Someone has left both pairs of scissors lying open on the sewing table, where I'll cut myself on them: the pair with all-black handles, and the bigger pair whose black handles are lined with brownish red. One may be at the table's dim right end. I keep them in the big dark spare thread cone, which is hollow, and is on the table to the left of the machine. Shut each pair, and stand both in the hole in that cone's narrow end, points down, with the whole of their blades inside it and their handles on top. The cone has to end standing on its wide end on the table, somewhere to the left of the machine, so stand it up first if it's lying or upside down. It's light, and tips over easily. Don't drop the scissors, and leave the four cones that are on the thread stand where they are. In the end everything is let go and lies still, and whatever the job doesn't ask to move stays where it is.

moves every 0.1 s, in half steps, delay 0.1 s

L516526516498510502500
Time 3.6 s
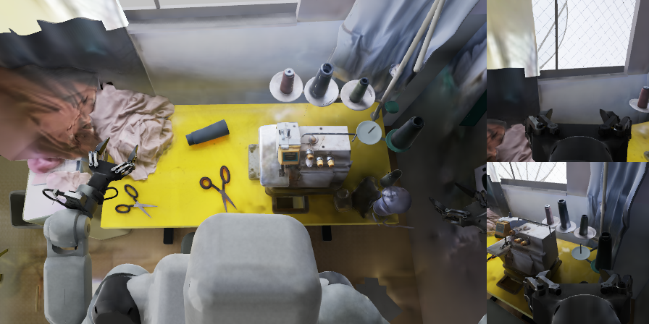C571 R636746313463558572589501545090e610723188 L413746351528525593596497472090e391754199

L534554535495520507500
L545584550489528509500e406454564
L552598559487534511500e393444590
L548612559485536514500
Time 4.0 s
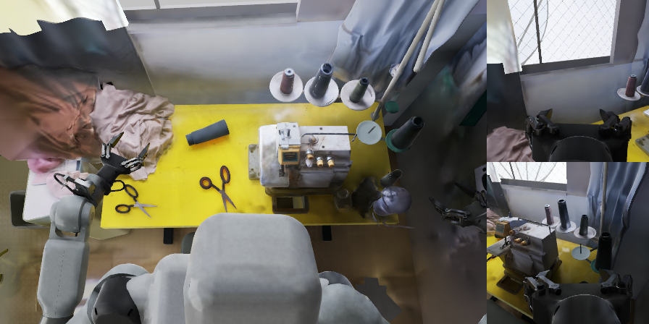C571 R636746313463558572589501545090e610723188 L421756358541530586590501457090e380749209

L548612557485536512500
L548608553485534512500
L550604551487534513500
L551600549487534513500
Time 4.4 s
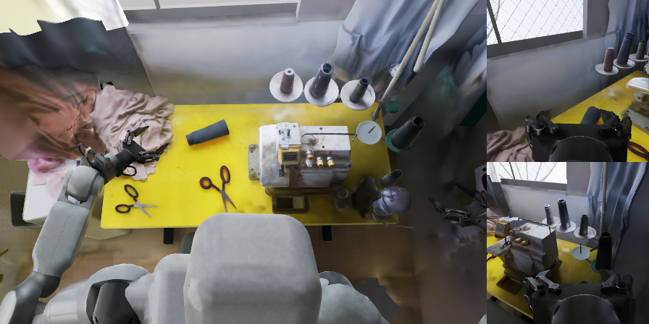C571 R636746313463558572589501545090e610723188 L433778369559541569575503434090e368744233

L553600549487534513500
L552600551488534515500
L550602551486536518500
L540604552486534518500
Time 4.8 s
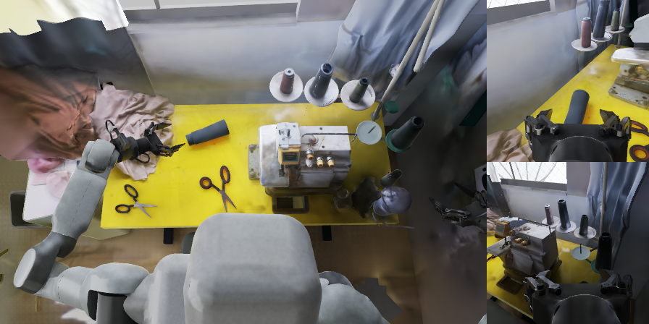C571 R636746313463558572589501545090e610723188 L443796377569552550557504418090e371749254

L529608551484532518500
L518592540488522515500
L510570533491512511500
L501540514494504505500
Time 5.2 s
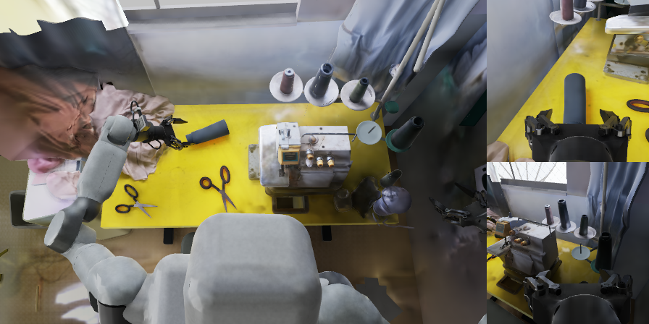C571 R636746313463558572589501545090e610723188 L452817387571565528535501406090e384752280

L498514504
L496504500
hold
hold
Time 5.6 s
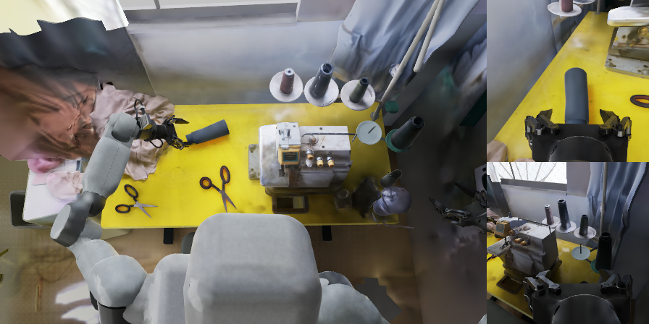C571 R636746313463558572589501545090e610723188 L452820388570566526534500406090e387752283

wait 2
L523518504
L541534506500498500500
L538530502
L524526503
L519524508
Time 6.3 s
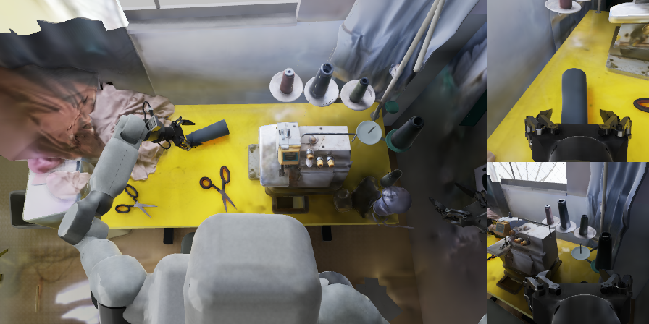C571 R636746313463558572589501545090e610723188 L458825389570566526535500406090e391755285

L525522507
L515512505
L509510505
L511512507
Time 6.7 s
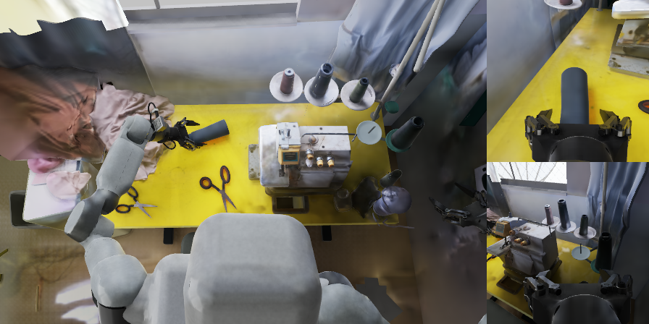C571 R636746313463558572589501545090e610723188 L462828390570566526535500406090e394756287

L515512505
L513510505
L509510505
L511510505
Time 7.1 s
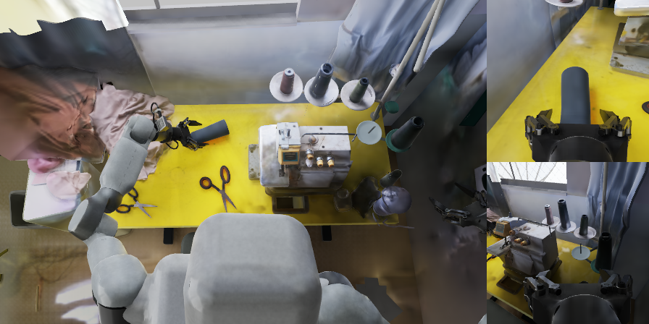C571 R636746313463558572589501545090e610723188 L464831391570566526535500406090e396757288

L508510503
L506504501500500500494
L502502502500498500494
L500500502500500500488
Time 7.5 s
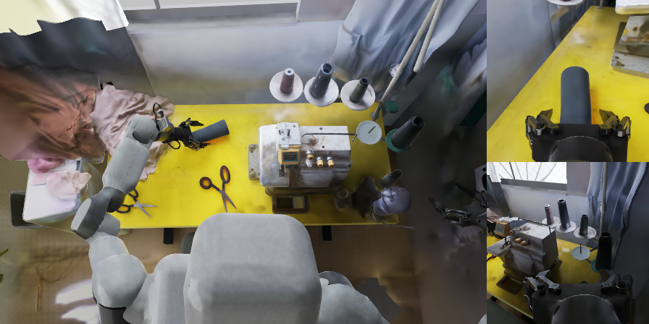C571 R636746313463558572589501545090e610723188 L465832392570566526535500406088e398757289

L502500500500500500488
L502500500500500500488
L502498500500500500488
L502500500500500500488
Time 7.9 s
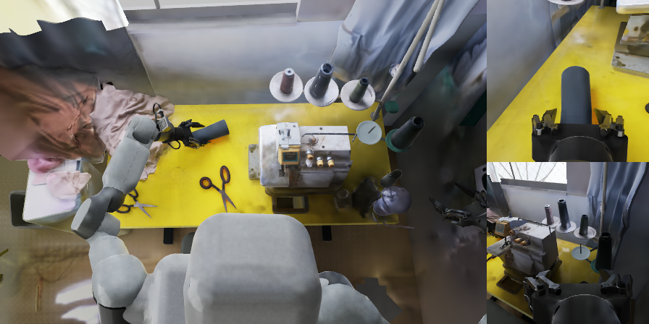C571 R636746313463558572589501545090e610723188 L465832392570566527536500407073e398757289

L502500500500500500488
L500500500500500500488
L500500500500500500488
L500500500500500500488
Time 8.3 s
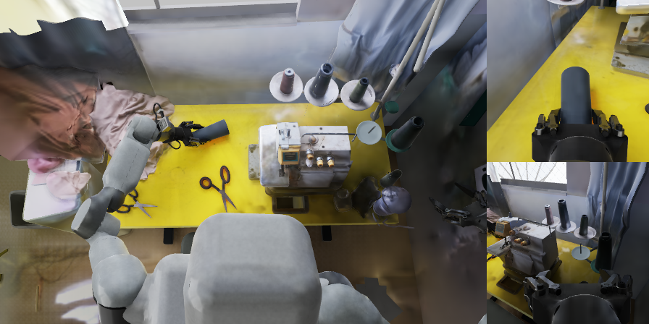C571 R636746313463558572589501545090e610723188 L465832392570566527536500407057e398757289

L500500500500500500488
L500500500500500500488
L500500500500500500494
L500500500500500500494
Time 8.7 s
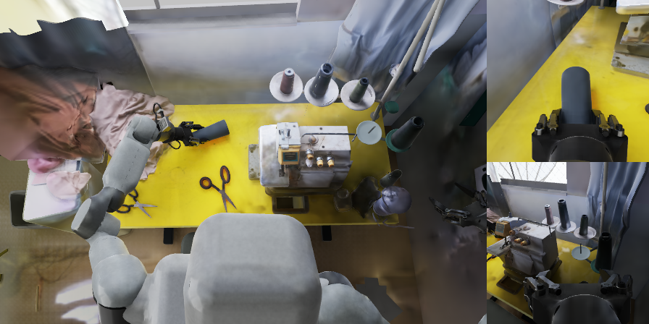C571 R636746313463558572589501545090e610723188 L465832392570566527536500407053e398757289

L500500500500500500494
L500500500500500500504
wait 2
L500488500
L500476500
L498458500507508509500
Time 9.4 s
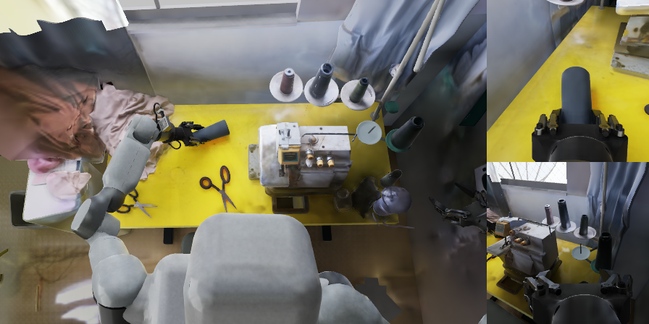C571 R636746313463558572589501545090e610723188 L465831392570567527536500407053e397757288

L498448498514514517500
L502450498521526526500
L501464494526532534500
L503472494528534535500
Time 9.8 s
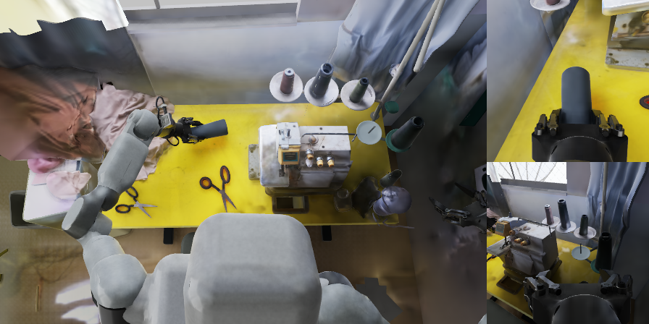C571 R636746313463558572589501545090e610723188 L464824391562574526523515404053e392753289

L503480492528536535500
L503482492528536535500
L501484494528534537500
L501484494526534537500
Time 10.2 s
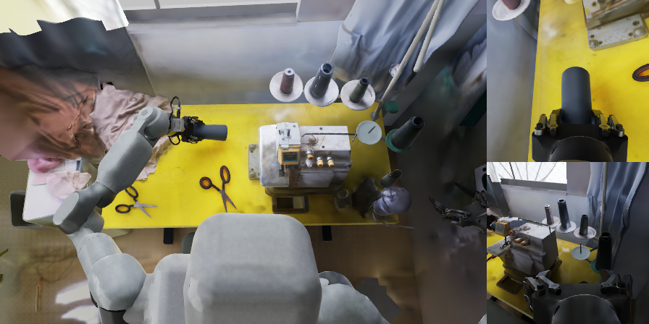C571 R636746313463558572589501545090e610723188 L463821390546584528492536407053e388748291

L505482491526534536500
L501482490526534536500
L501484490524534538500
L503484490524534538500
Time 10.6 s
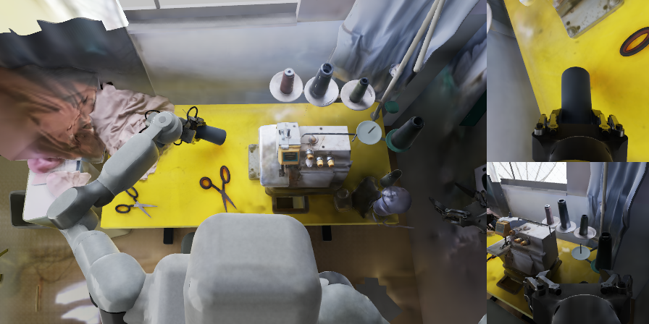C571 R636746313463558572589501545090e610723188 L462818389530589536459546421053e386744292

L503482490524536538500
L501484490522536538500
L501484492522534538500
L501486490522534538500
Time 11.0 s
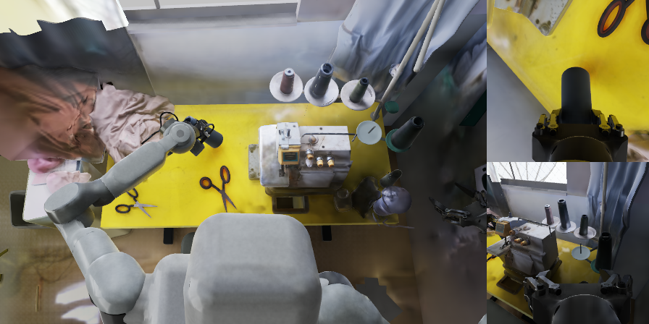C571 R636746313463558572589501545090e610723188 L461815388514587546429542443053e385740295

L501486490522534538500
L499486492520534538500
L499488492520534540500
L497492492520532540500
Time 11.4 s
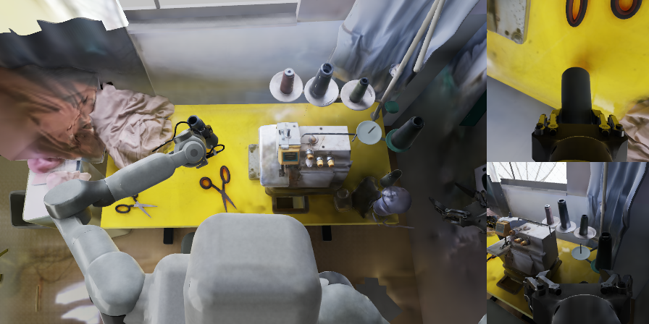C571 R636746313463558572589501545090e610723188 L461812387504582557410528466053e385737297

L501496490520532540500
L503504492515526533500
L503516492510520523500
L498510496505510514500
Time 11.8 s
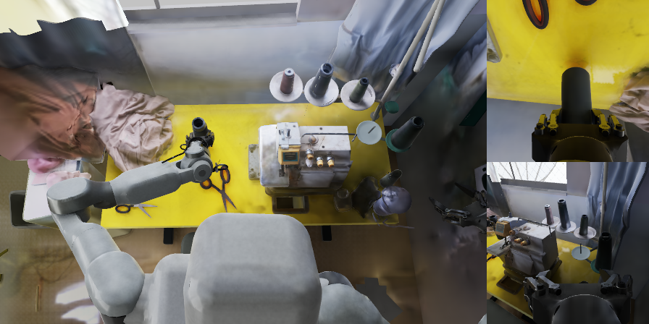C571 R636746313463558572589501545090e610723188 L461811386496572569400503491053e385736298

L498506498
hold
hold
hold
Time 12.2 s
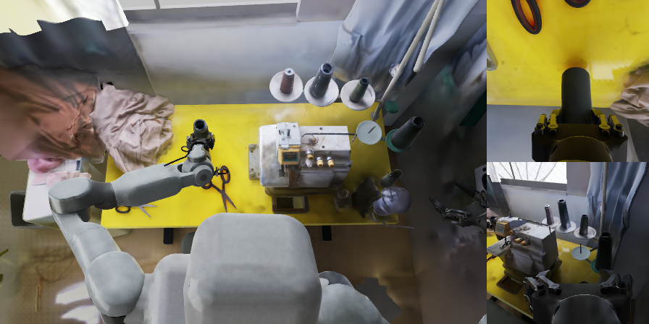C571 R636746313463558572589501545090e610723188 L461812386496571570400500494053e386736299

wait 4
L498508500500500500490
L498514500
L500518498
L502518498500500498490
L502512498
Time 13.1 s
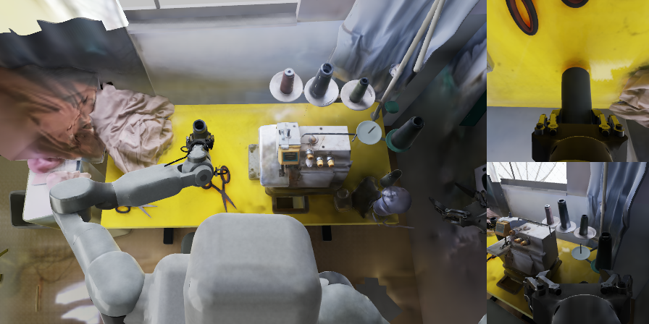C571 R636746313463558572589501545090e610723188 L460814386495571570400499494053e386737298

L500512498
L502514500
L502512498
L502506498500500498538
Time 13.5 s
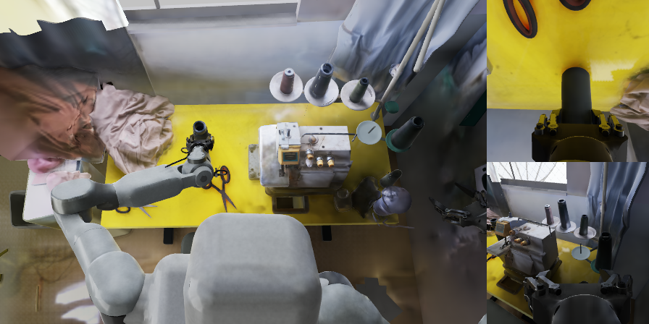C571 R636746313463558572589501545090e610723188 L460817386495571570400500494053e386738298

L502504498500500498538
L500504498500500500529
L500502498500500500510
hold
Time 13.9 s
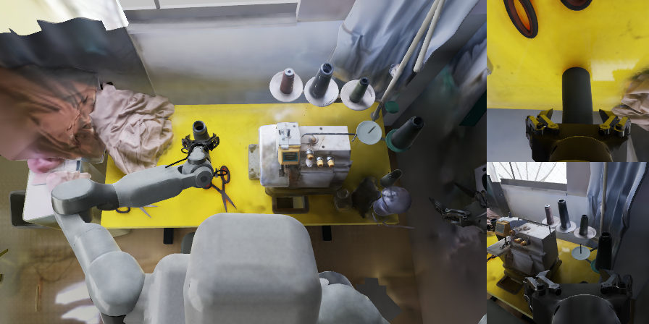C571 R636746313463558572589501545090e610723188 L460817386496571571400500494089e386738298

hold
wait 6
L502484482
L502466466
L496460446496496496500
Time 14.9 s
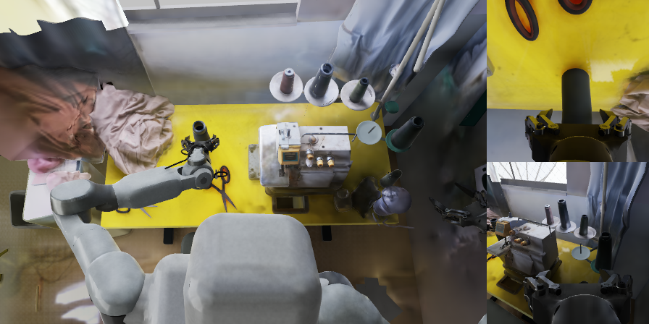C571 R636746313463558572589501545090e610723188 L460815383495571570400500494089e385737297

L489460437491492491500
L462480430482482484500
L438500424474474479500
L418510432472468479500
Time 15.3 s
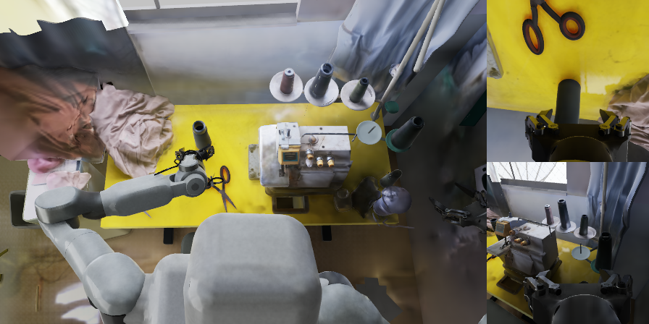C571 R636746313463558572589501545090e610723188 L457811372495577564401506486089e379735292

L416510442472466479500
L408510449472466479491
L403506454474466481491
L399504456474466483487
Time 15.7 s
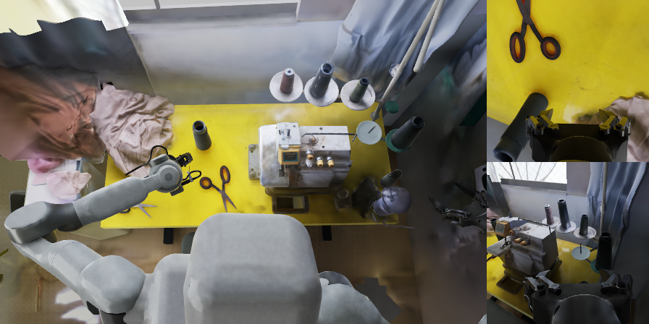C571 R636746313463558572589501545090e610723188 L436814356496591541411515457085e367728278

L399502456474466483492
L395498457474464485490
L397496455474464485493
L399494456474464485494
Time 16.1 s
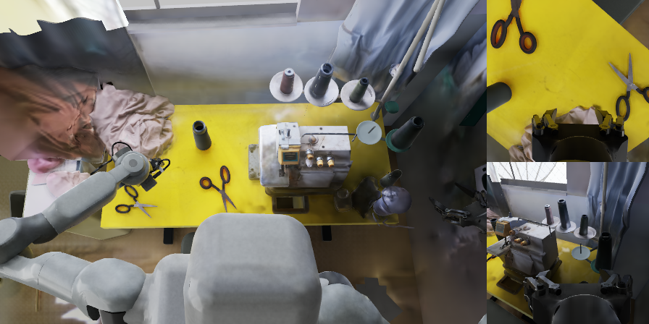C571 R636746313463558572589501545090e610723188 L416815345501598520427515433072e358719266

L397494455474464485500
L395494453472464485500
L394496451470462485500
L416508465477470488500
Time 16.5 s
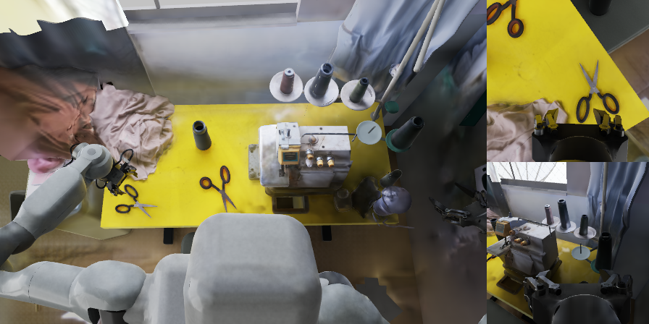C571 R636746313463558572589501545090e610723188 L397814333511599501448506415068e354711257

L435522475483480494500
L468516487492490497500
L488504497
hold
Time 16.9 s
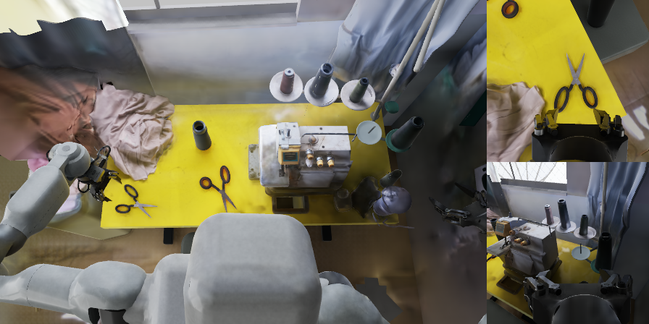C571 R636746313463558572589501545090e610723188 L387817329516598492459500409068e354709255

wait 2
L506528495
L511554489
L510548485498498500500
L507540489
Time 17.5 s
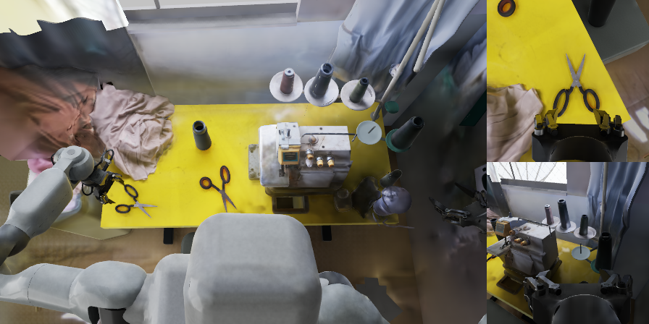C571 R636746313463558572589501545090e610723188 L388823327516598493459500409068e354711255

L504538498
L505538493
L502528496
L502522498
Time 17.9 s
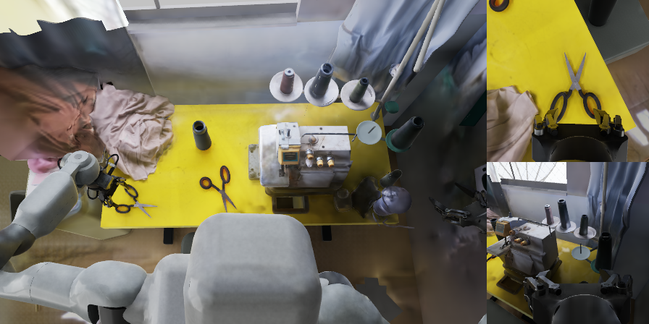C571 R636746313463558572589501545090e610723188 L390830326516598493460500408068e355714257

L502520500
L502518498
L500516498
L500516498
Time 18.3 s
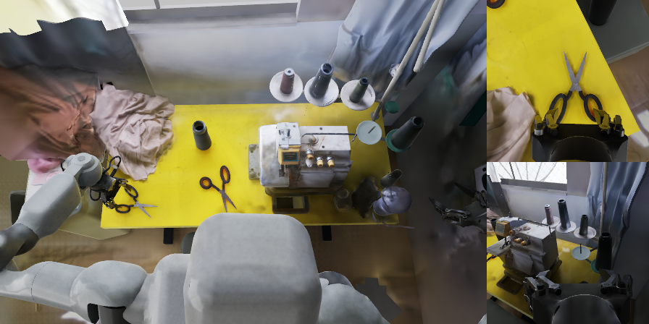C571 R636746313463558572589501545090e610723188 L390833326516598493460500408068e355716257

L500518500
L500516498
L500508498500500500460
L500504500500500500460
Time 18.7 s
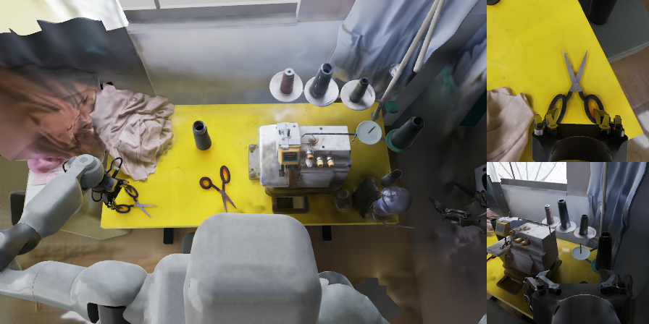C571 R636746313463558572589501545090e610723188 L391836326516598493460500408068e356717258

L500502500500500500460
L500502500500500500463
L500502500500500500475
L498502500500500500483
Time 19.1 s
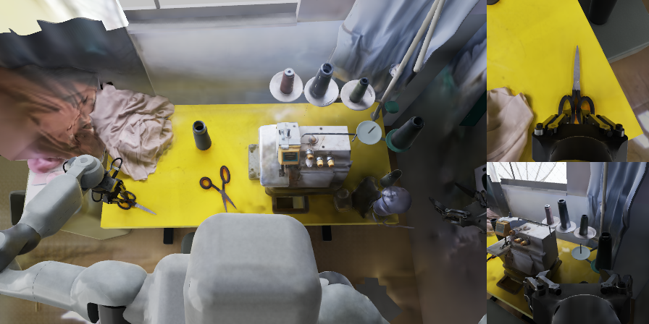C571 R636746313463558572589501545090e610723188 L391836326516598493460500408019e356717258

L498502500500500500483
L500500500500500500483
L500500500
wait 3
L500488500
L500476500
L507450507506504501490
L516430516514510503490
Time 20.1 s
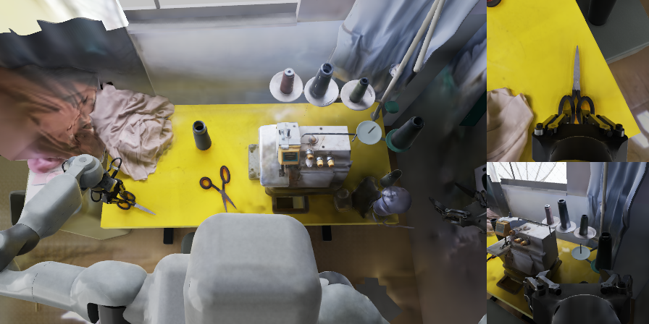C571 R636746313463558572589501545090e610723188 L391834326516598493460500408019e355716257

L538424532529522507490
L557428542539530508490
L573436543541534508490
L571444541539534510490
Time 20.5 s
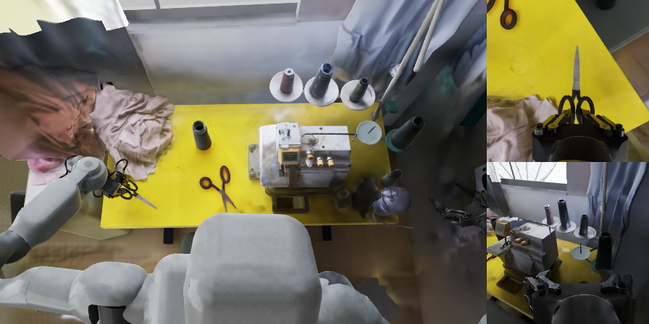C571 R636746313463558572589501545090e610723188 L397820333511599513445517418019e353709252

L573446541539534510490
L571446543539534510490
L571444541539534510490
L571440543539532512490
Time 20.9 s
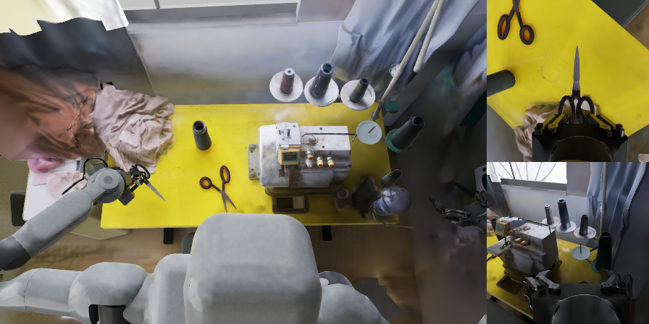C571 R636746313463558572589501545090e610723188 L408811342508593536428530438019e353707250

L571438541539530512490
L575436542539530510490
L570434539537532510490
L568430539537530510490
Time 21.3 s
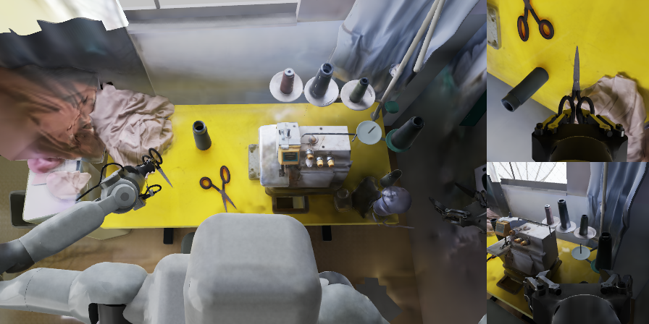C571 R636746313463558572589501545090e610723188 L423796354512577563412537471019e353708251

L564430538539530512490
L566430537539530512490
L562432534537528512490
L562430536539530512490
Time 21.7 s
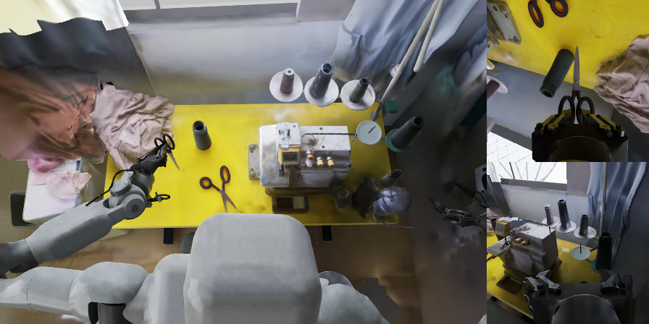C571 R636746313463558572589501545090e610723188 L436781363521557579405532502019e354711252

L560432534539528512490
L554434535540526514490
L556436536542526514490
L555438541542526514490
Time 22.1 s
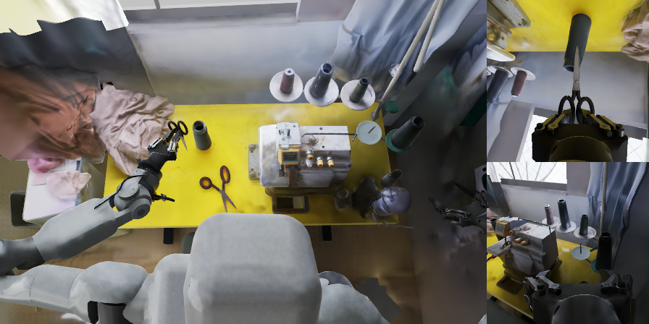C571 R636746313463558572589501545090e610723188 L448768370533537587406519527019e355715254

L545458542531518511490
L533474543523512508490
L517486526512506503490
L499492510
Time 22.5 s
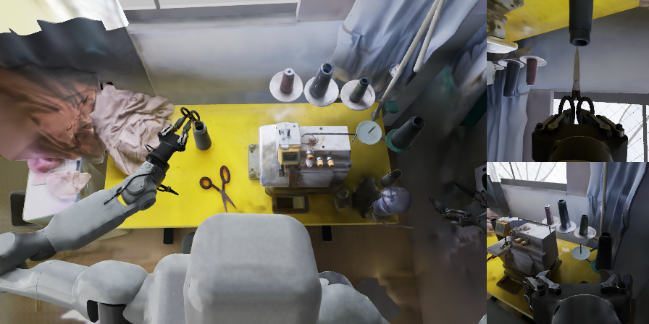C571 R636746313463558572589501545090e610723188 L458759378544519588410503544019e358722259

L498492502
L500492502
L500492502
L500494500
L500496500
hold
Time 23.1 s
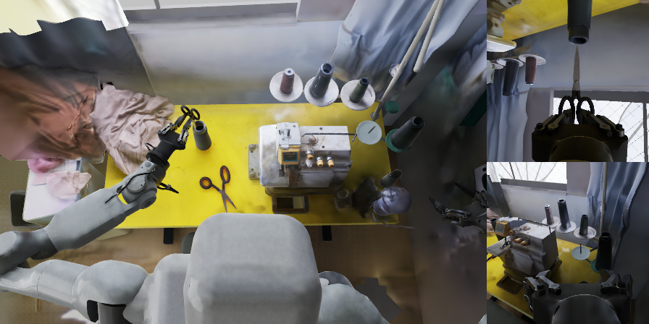C571 R636746313463558572589501545090e610723188 L458758379544518588410502544019e358724260

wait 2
L509504525
L519510550
L513528543
L502542522
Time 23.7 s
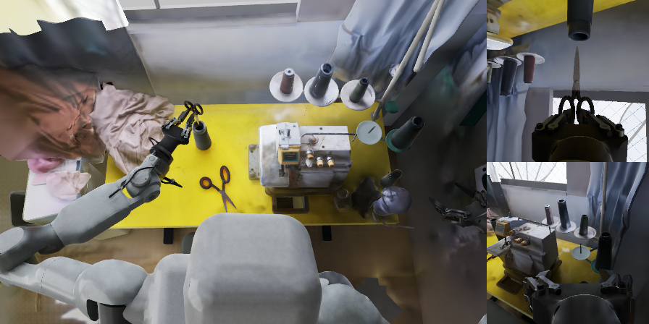C571 R636746313463558572589501545090e610723188 L461759384544517588410502544019e361728263

L499564506
L500578500
L498556498
L498550498
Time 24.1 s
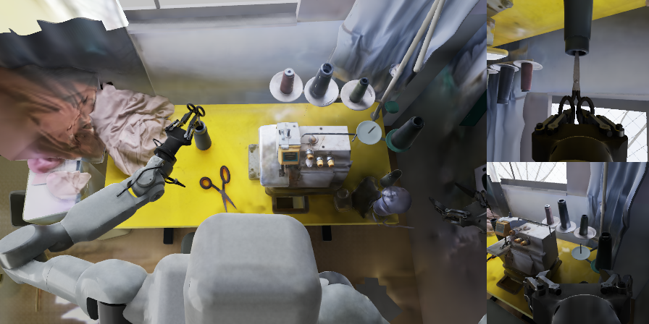C571 R636746313463558572589501545090e610723188 L461770386544517588410502544019e363733265

L502548500
L500560498
L498542498
L500534498
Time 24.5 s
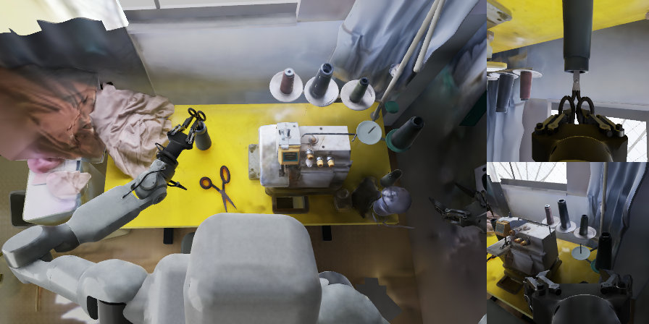C571 R636746313463558572589501545090e610723188 L461778386544517588410502544019e365737265

L502530498
L502530498
L500524498
L502520498
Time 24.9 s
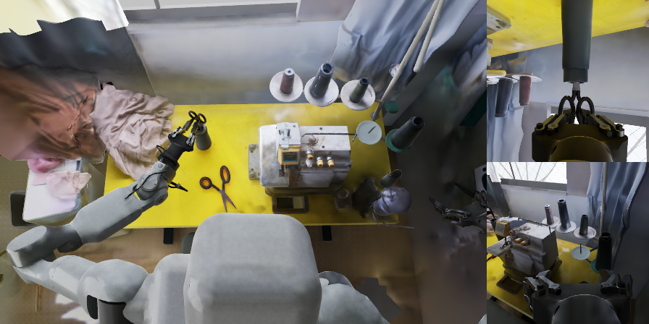C571 R636746313463558572589501545090e610723188 L461783386544517588410502544019e367739265

L502520498
L502520498
L502522496
L502518496
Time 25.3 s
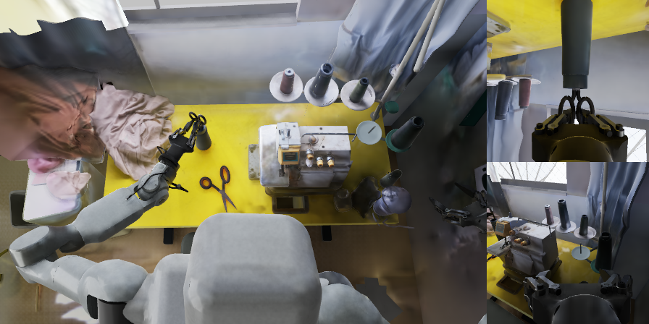C571 R636746313463558572589501545090e610723188 L461786386544517588410502544019e367740265

L502512498498500502514
L502506498500500502509
L502504498500500500506
L502506498
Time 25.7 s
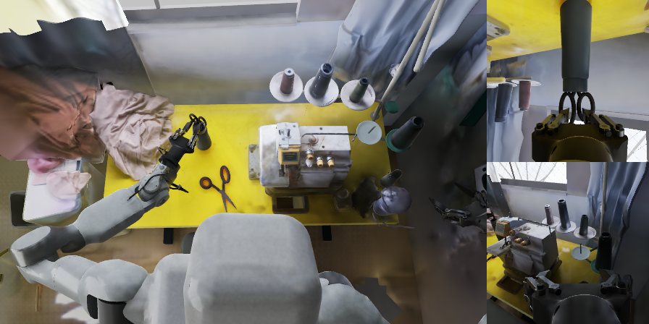C571 R636746313463558572589501545090e610723188 L461787386543517588410501544027e368741265

L502508498
L500506498
L500504498
hold
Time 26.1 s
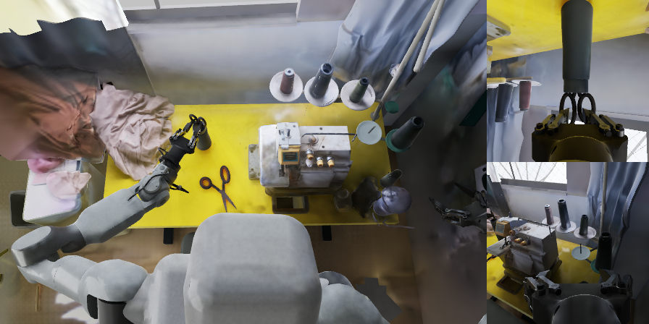C571 R636746313463558572589501545090e610723188 L461787386544518588410502544027e368741265

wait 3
L493500487
L485502471
L481506456488498499500
L484510445477496496500
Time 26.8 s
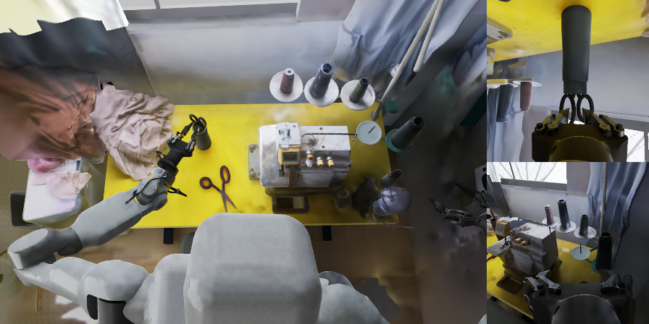C571 R636746313463558572589501545090e610723188 L459788384543518588410502544027e367740264

L499508454463494494500
L511516467451490495500
L522506478453488495505
L526510481455488493505
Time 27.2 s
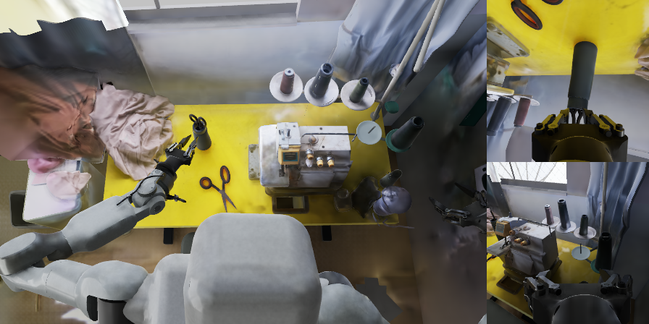C571 R636746313463558572589501545090e610723188 L457795373538545581407518533027e363734261

L532520481455486493515
L530530477453484497512
L533534466453486497519
L530534463455486495513
